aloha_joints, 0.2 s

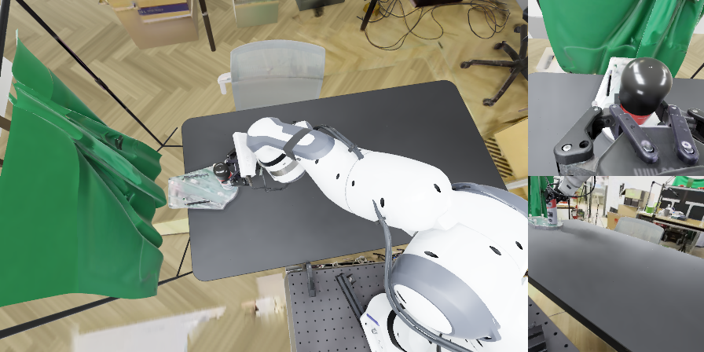R joints 25 35 11 -105 78 138 52, 510 505 152, -10 81 -58, 99 11 -1, 52. Camera 249 389 928, 30 -3 -95, -9 -100 0
[0.439, 0.617, 0.183, -1.838, 1.363, 2.411, 0.914, 0.60]

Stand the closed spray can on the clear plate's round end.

[0.446, 0.643, 0.184, -1.814, 1.360, 2.421, 0.915, 0.13]
